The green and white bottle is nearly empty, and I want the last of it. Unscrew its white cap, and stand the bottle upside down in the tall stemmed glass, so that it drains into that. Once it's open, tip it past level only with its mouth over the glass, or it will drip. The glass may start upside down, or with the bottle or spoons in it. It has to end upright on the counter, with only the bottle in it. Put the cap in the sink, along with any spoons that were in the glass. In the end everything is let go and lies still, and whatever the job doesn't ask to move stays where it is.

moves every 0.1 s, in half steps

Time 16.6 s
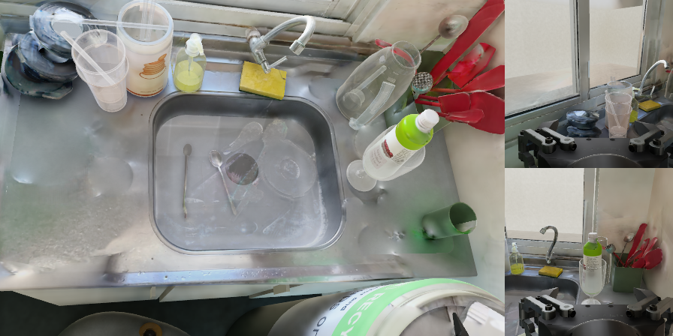C566 R634653260488527595599497513103e592674125 L420653318558525578580501440104e391665174

R492494512503498491500 L529498503500504500500
R486488523505496485500 L560496507500510498500
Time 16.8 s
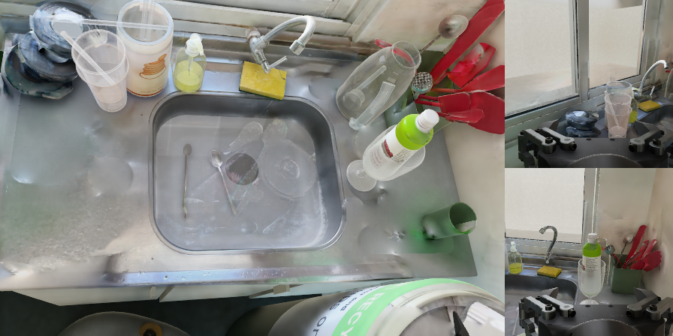C566 R634652261489527596599493514103e593674125 L423653318559525577579501439104e390665174

R479484530507494481500e509468492 L581496508502514498500e483464507
R479484532507494481500e510458488 L578496506502512498494e483454505
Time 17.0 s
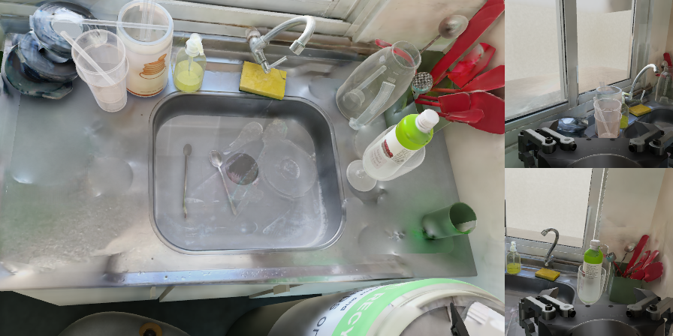C566 R632650264489524596598486515103e594672125 L430652319563523574576501436103e389662175

R477490531503494481500 L578502504498510498494
R477486531504494479500 L580498506500512498495
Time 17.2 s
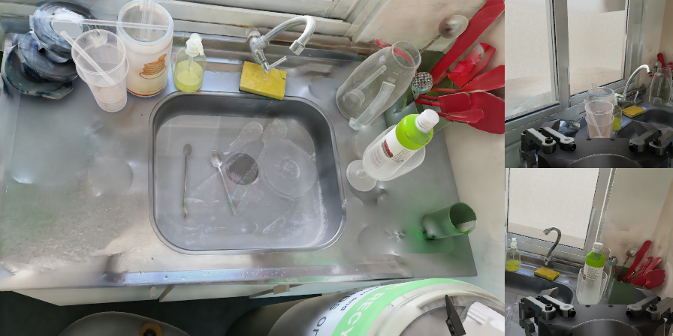C566 R630649267488524596596479517103e595669125 L438652320565523572574500433099e387659177

R479484530506494479500 L580498506500514498500e476474525
R477482531507494481500e517488505 L578496506500512498500e476466527
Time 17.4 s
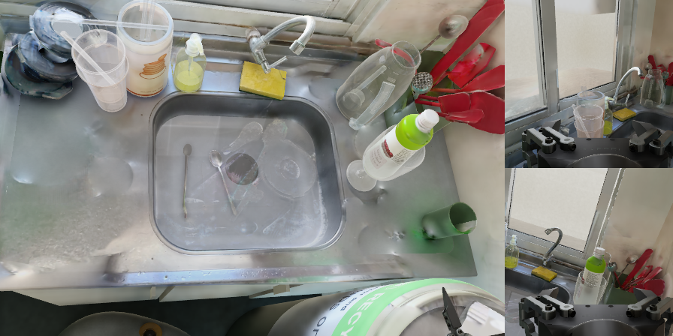C566 R628647270489522597594471518103e597669126 L446651321568523569571499430099e384657180

R477484532507494481500e519486505 L576500505500512498500
R477488532506494479500 L578498504500512498495
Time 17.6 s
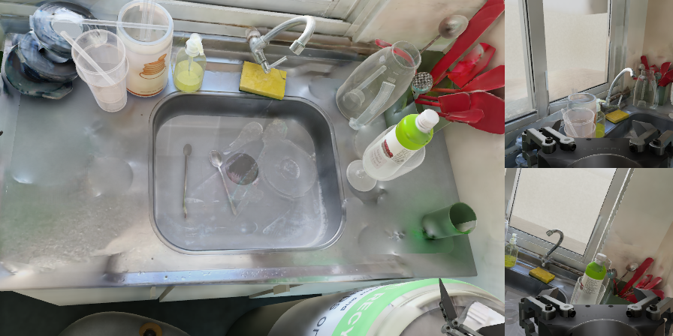C566 R627646273488521597592466519103e598668126 L451651321571522567569499428099e383655182

R477486531506494479500 L576498507500512498495
R475484531507494481500 L578496504502512498500e474480547
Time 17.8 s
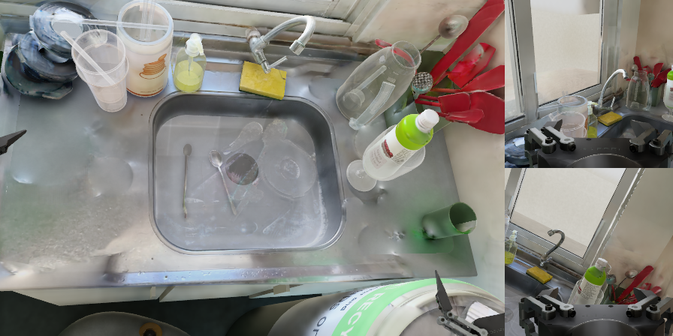C566 R624644277488520597588457519103e601667127 L461651323574521564566499424095e379654188

R485490519504496489500 L547496502500508498500e484478525
R485490519504496487500 L547500502498508498500
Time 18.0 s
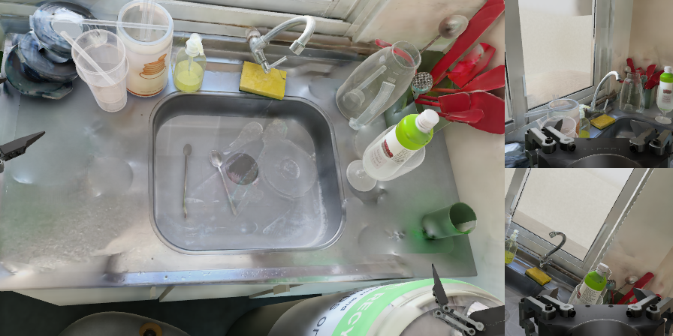C566 R623643278488519597587454520103e602667128 L465651322576521562563498423094e378653191

R484486525505496483500 L558496508500508498500
R475484533507492481500 L576498505502512498500
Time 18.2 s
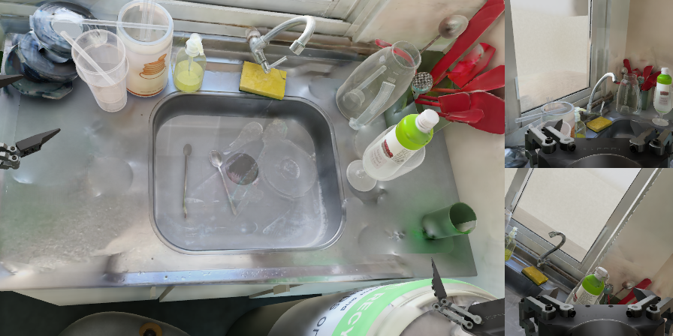C566 R622642281488518598582447520103e605667130 L472650324578521559561498421094e375651197

R477484531507492481500 L578496502502512498494
R479484530507494481500 L576496505500512498494
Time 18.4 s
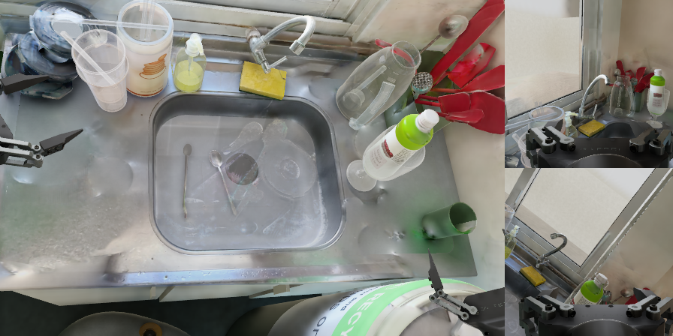C566 R620640284487516598578441521103e608666131 L480650325580520556558497418091e373651204

R479484530507494481500 L576496505500512498495
R477486531507494481500 L574496505500510498500
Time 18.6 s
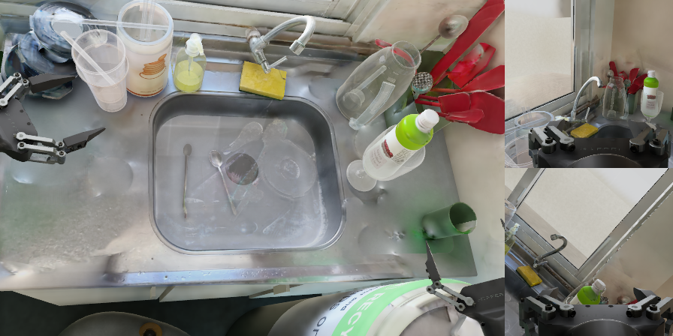C566 R618639287486515598574436521103e610665133 L485649325582520554555497417089e371650210

R479486528507494481500 L576496505500510498500
R477486529505494481500 L576496503502510498500
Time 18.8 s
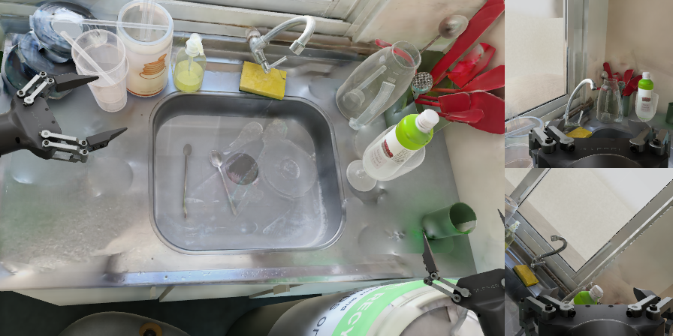C566 R616637290485514598568429520103e613664135 L495649326584519550552497415089e370648221

R479484528505496481500 L574498505500510498495
R479484528507494481500 L574498505500510498495
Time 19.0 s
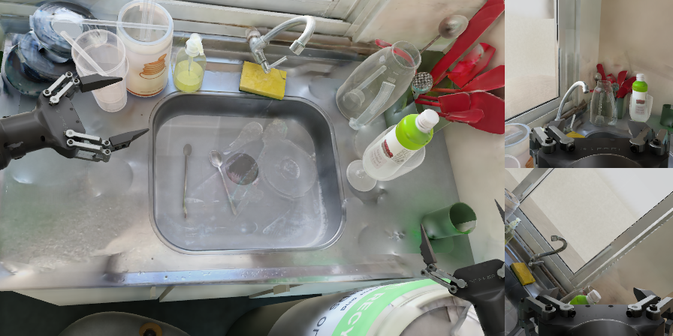C566 R614635293485513598562424520103e616663137 L503648326586518547549497413086e370647230

R480484526507494482500 L574498505500510498500
R483488528505496485500 L572498507500508498500
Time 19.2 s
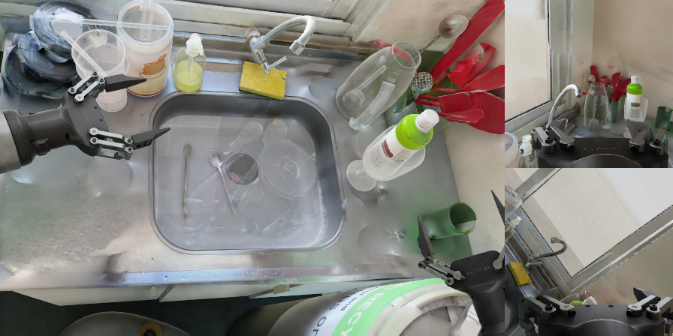C566 R612634296484512598557420519103e618662139 L510648327588517544546497411084e371645239

R482486526505496483500 L572500507498508498500
R480488526505494483500 L570500508498508498500
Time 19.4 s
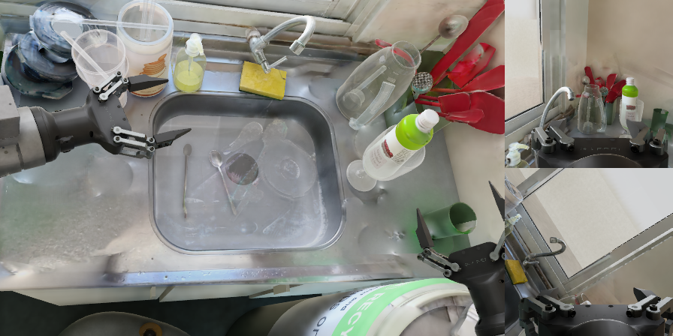C566 R611633298483511598552416518103e621660141 L518648328589517542543496410084e372643248

R482486524505494485500 L570500508500508498494
R486488523505496485500 L570500508500508498494
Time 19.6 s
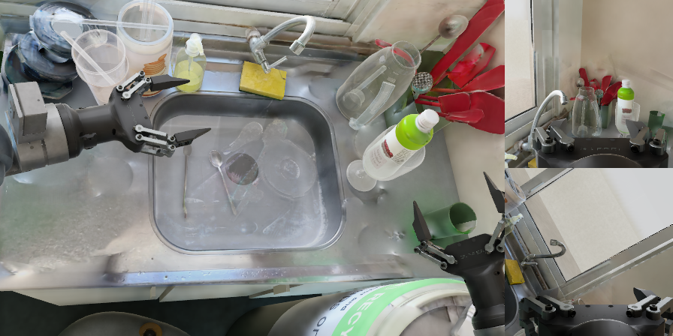C566 R609631301482510598547413518103e623659143 L526647328591516539540496408081e375642257

R490488522505496485500 L570502508498508500495
R492494514507496470500 L571500510498506500495
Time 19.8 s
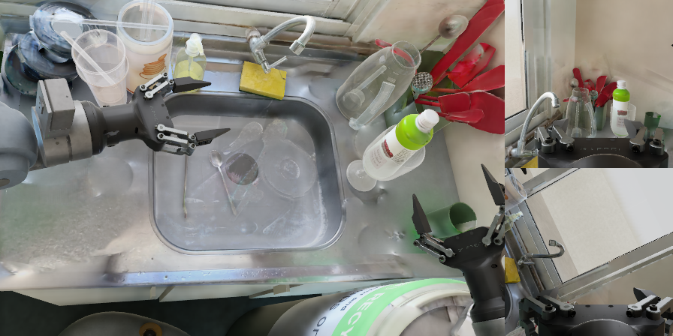C566 R608630302481509598543411517103e625658145 L531647328592517537538496408079e378641264

R499500506508496456500 L571500510500506498500
R500502500508494452500 L573500509500506498500
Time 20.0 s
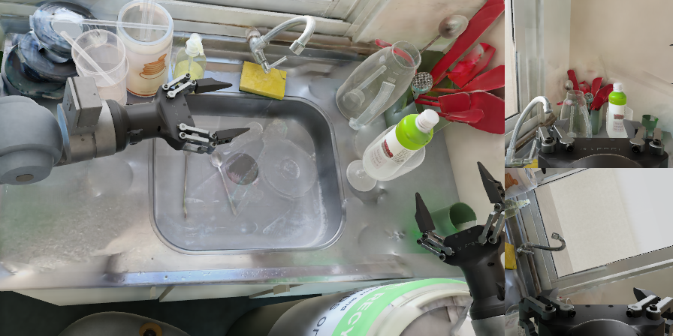C566 R608630303481510598523404514103e625657145 L541647329593516534535495406076e384639274

R500500500510494452500 L571502512498506500500
R502500502510496452500 L571500510498506500500
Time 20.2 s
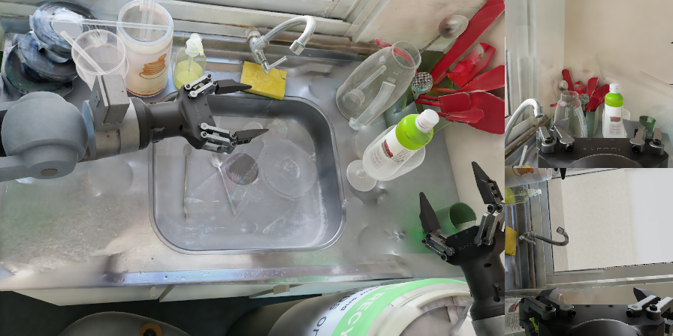C566 R608630303481509598505401511103e625657145 L548648330593516532533495406076e389638281

R500500500510496452500 L569500512498504498500
R498500500510494452500 L571498510498504498494
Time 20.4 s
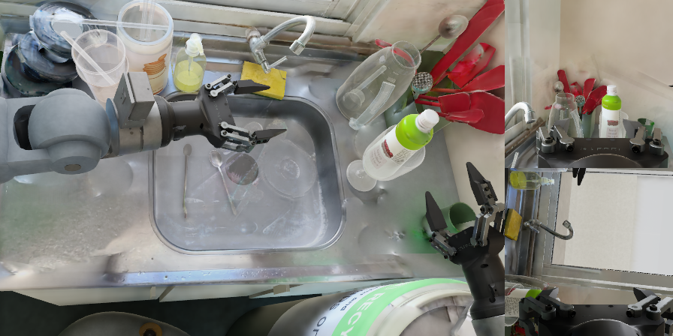C566 R608630303481509598487401507103e625657145 L555648330594516530531494405075e395637288

R498500500510494452500 L571498510500506500494
R500500500510496452500 L571496512500506500500
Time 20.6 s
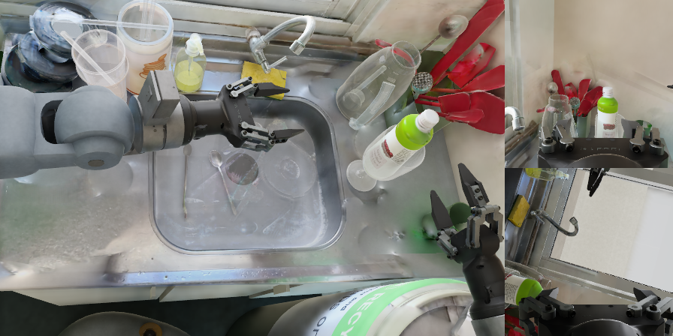C566 R608630303481509598473404504103e625657145 L561648330595516528529494404071e399637292

R500500500510496452500 L572498514500504498500
R498500500508494454500 L571498512498504498500
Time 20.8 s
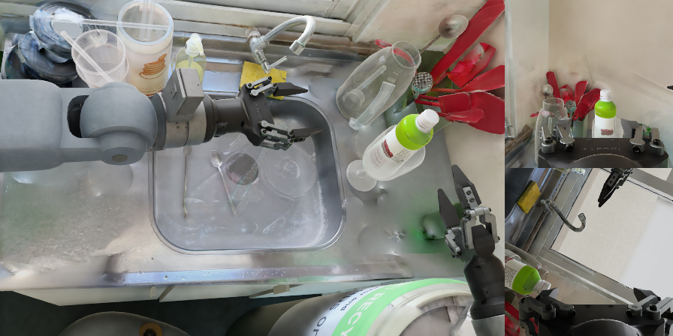C566 R608631303481509598452412499103e625657145 L571647331595516525527494404070e408636298

R498500498510494452500 L571500512498504500500
R500498500510494452500 L572498514500504500495
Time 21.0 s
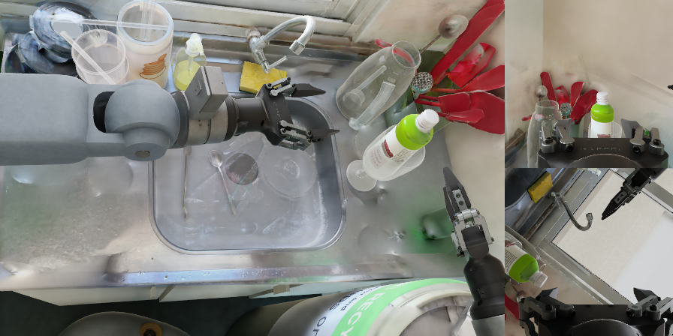C566 R608631303481509598437422495103e625657146 L578647332596516523525493403070e415636303

R500500500510496454500 L571500512500504500495
R500498500510496452500 L571500512498504498500
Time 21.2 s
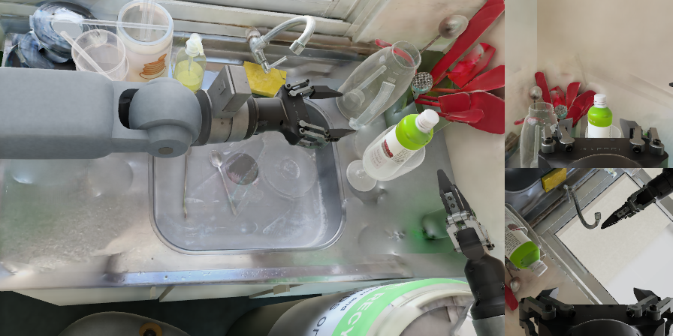C566 R608630303481509598427432492103e625657146 L584648332596517522523493403067e420636305

R498500500510494452500 L572498514498504498500
R498500500510494452500 L572498514498504500500
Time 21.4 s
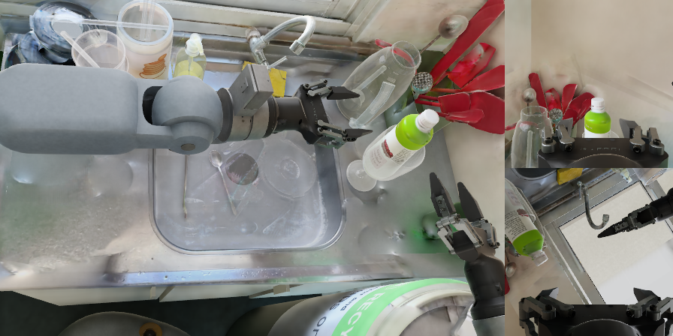C566 R608630303481509598414451488103e626658146 L593648333597516520521492403066e429636309

R498502500508496456500 L565498513500504500500
R498500500505496473500 L540498509
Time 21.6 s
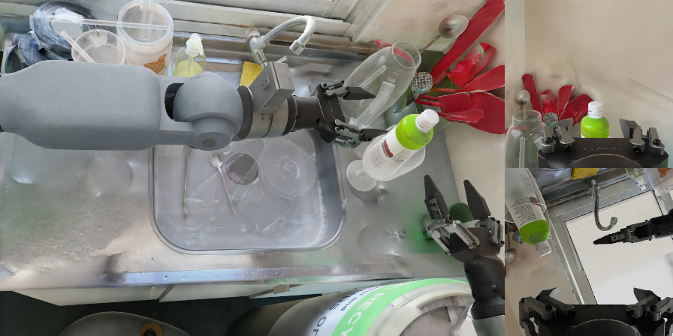C566 R608630303481509598408464486103e626658146 L599648333597516518520492402066e434636311

R496502499502496479500 L532498510500502498494
R500502500504498477500e499484494 L534498508500502498494
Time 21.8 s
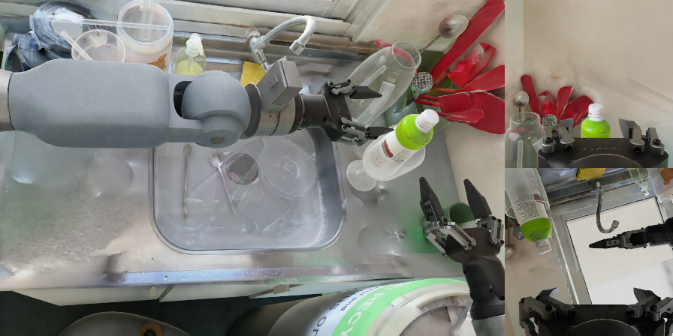C566 R608630303481509598406471484103e625657146 L602648334597516517519492402063e437636311

R500498500504498479500e499482492 L535498504500502500495
R500502500503498481500 L527498505
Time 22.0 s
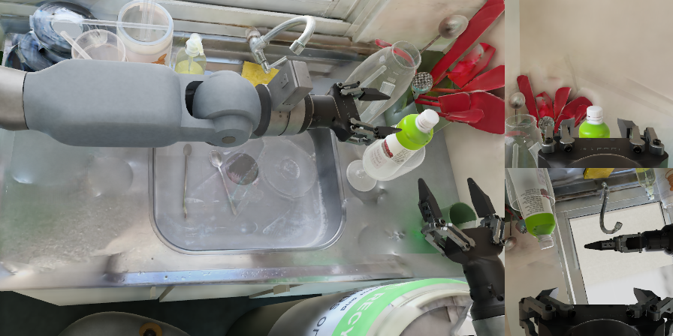C566 R608630303481509598404478483103e625656145 L606648334597516517518492402061e441636312

R500500500503498485500 L521498504
R500500500502500489500 L517498503498502500500
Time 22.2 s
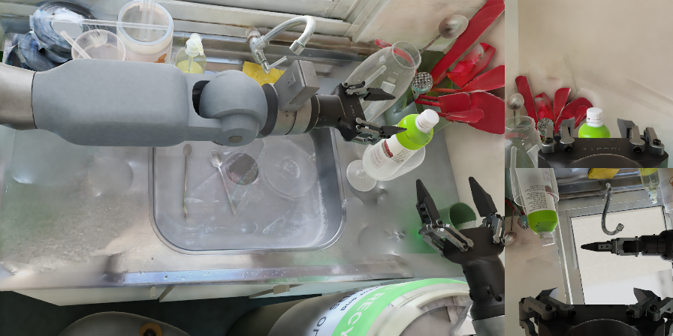C566 R608630303481509598403483482103e625656145 L607648335597516517518492402060e442636312

R500502500501500492500 L513498502
R498500500501498492500 L511498504
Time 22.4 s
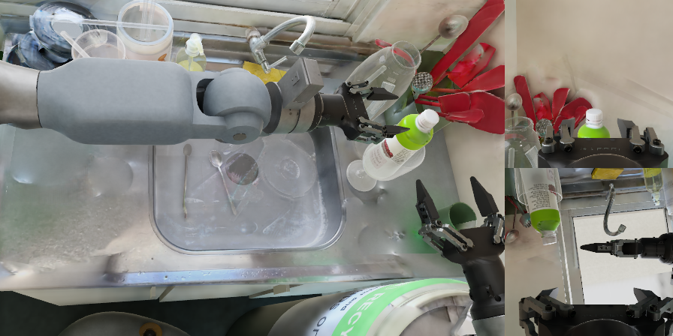C566 R608630303481509598403486482103e625656145 L609647335597516516517492402060e444636313

R498500500503498491500 L511498502
R500500500503500491500e499484494 L512498500
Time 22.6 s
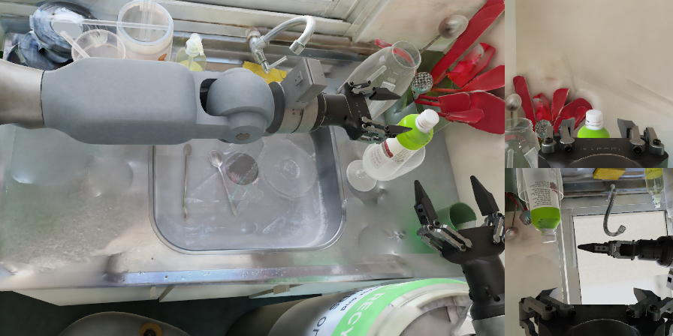C566 R608630303481509598402490482103e625655145 L610647335597516516517492402060e445636313

R502500500501500492500e499484494 L513500502
L508500501
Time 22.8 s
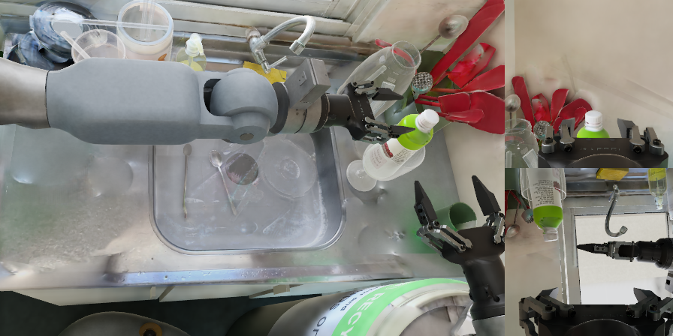C566 R608630303481509598402492482103e625654144 L611647335597516516517492402060e446636313

hold
hold
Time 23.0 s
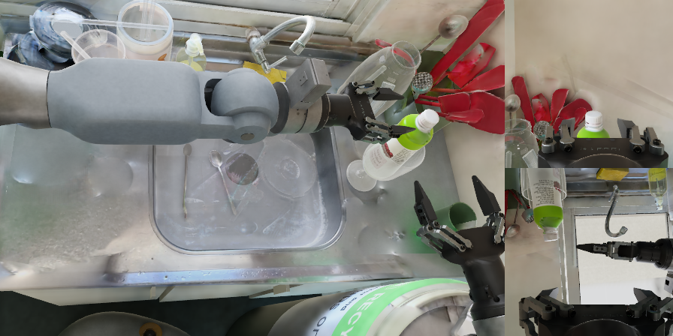C566 R608630303481509598402492482103e625654144 L611647335597516516517492402060e447636313

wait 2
L525514504502504498500
L552528509
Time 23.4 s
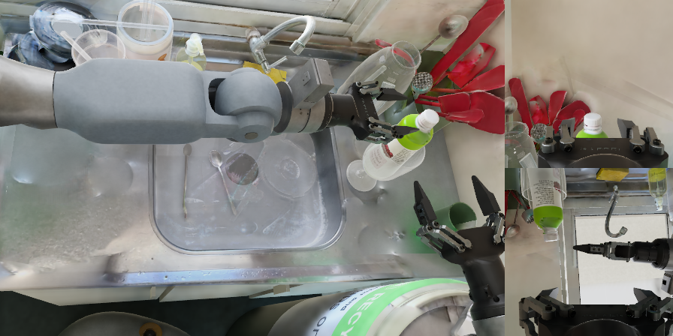C566 R608630303481510598402492481103e625654144 L613647335598515515516492402060e448636313

L549532512502502500500
L549522514
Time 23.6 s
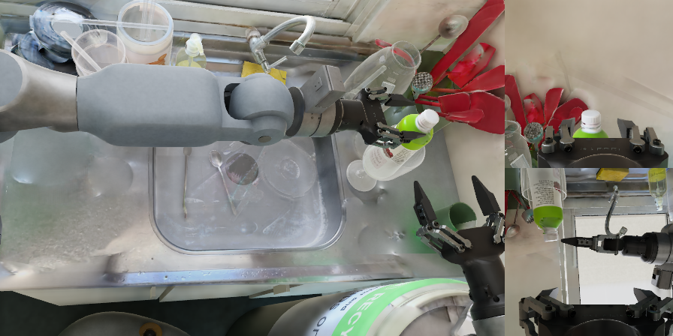C566 R608630303481510598402492481103e625654144 L620651336598515513515492401060e455638314

L556512518
L550510509
